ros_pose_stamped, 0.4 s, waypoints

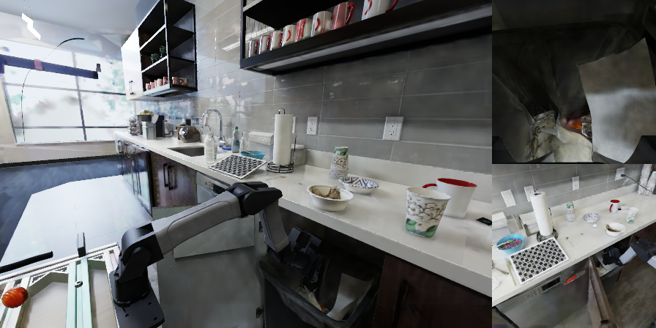R 585 -75 -305, 81 -11 -58, -13 -99 0, 46. Camera -48 -425 290, 63 75 -22, 77 -64 2
pose: {position: {x: 0.5848, y: -0.0747, z: -0.3048}, orientation: {x: 0.887, y: -0.057, z: 0.457, w: 0.031}}
gripper: {position: 0.0457}

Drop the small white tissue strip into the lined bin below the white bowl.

pose: {position: {x: 0.4907, y: -0.0626, z: -0.2275}, orientation: {x: 0.865, y: -0.057, z: 0.498, w: 0.032}}
